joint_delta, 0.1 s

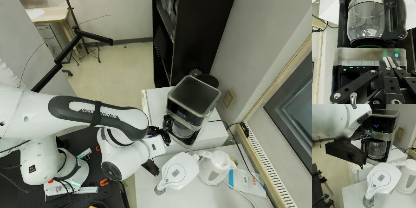R joints 5 -21 -23 -155 85 146 -122, 489 -52 284, 69 47 -55, -56 83 0, 1. Camera 325 -369 943, 21 57 -80, 94 -35 0

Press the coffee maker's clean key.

R501503500504500499501540
